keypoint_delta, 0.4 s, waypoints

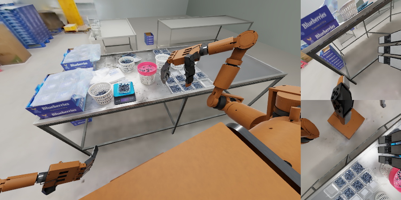R 188 374 483, 40 85 -35, 10 -42 -90, 112, tips -129 -32 146, -221 -159 112, -199 -191 109, -171 -217 97. L -527 755 156, -67 27 69, 72 0 69, 121, tips -131 38 143, -216 178 107, -192 209 104, -161 232 94. Base. Head -26 49. Camera 676, 0 75 67, 100 0 0

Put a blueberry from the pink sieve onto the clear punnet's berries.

R500500500500498496499502504t500500500i500500500m500500500r500500500 L500500500t500500500i500500500m500500500r501499501 B520501512 E500499
